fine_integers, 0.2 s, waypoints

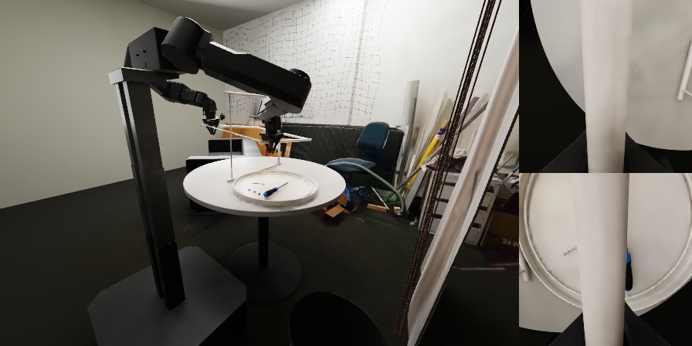R 386 -245 204, 8 5 -100, 1 -100 -5, 18. L 374 225 257, 8 4 -100, 2 -100 -4, 17. Camera -384 -854 409, 71 63 -31, 67 -75 0
38567,-24459,20390,-30937,-109,-1250,1753,37363,22544,25697,-31025,-215,-1318,1676

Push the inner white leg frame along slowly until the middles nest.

37368,-24824,19956,-31182,-140,-618,1798,36306,23340,22525,-30886,-404,-815,1732
